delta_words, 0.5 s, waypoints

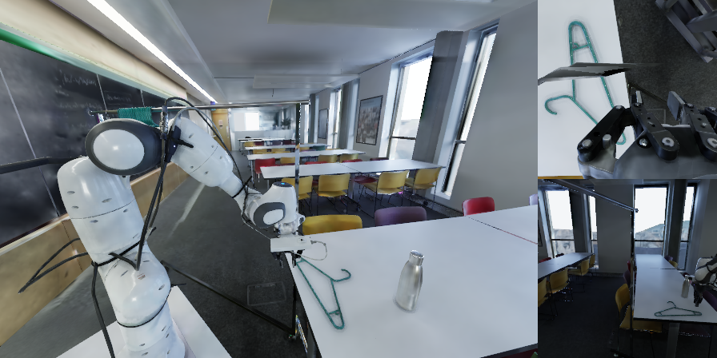R 60 534 592, 6 100 1, -100 6 -1, 40. Camera 732, -1 28 96, 100 3 0

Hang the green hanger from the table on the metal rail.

R right 135 down 79 near 26 tipnear 1 ccw 15 tipleft 3 close 1
